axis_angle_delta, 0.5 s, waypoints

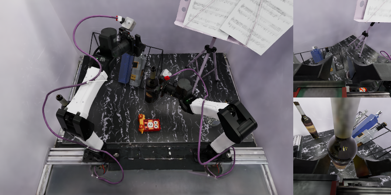R 331 25 204, 47 88 -2, 88 -47 1, 74. L 437 81 405, 76 -62 -16, -62 -78 5, 51. Camera -180 33 944, 51 2 -86, 0 -100 -2

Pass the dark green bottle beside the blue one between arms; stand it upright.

right position: -0.9 -2.7 -2.4; rotation: 0.00 0.32 -0.95 5.6; gripper: 3.4
left position: 5.6 1.1 -7.7; rotation: 0.47 0.31 0.83 12.9; gripper: 5.2
